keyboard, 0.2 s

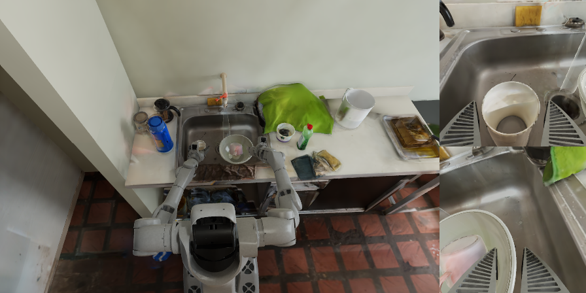R 190 1393 910, -17 76 62, 97 25 -4, 44. L -166 1373 917, 7 57 82, 100 0 -9, 116. Camera 1342, -2 83 56, 100 2 0

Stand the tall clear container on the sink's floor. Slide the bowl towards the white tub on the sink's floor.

R> d2 r11 s8 L> r9 s11 z2
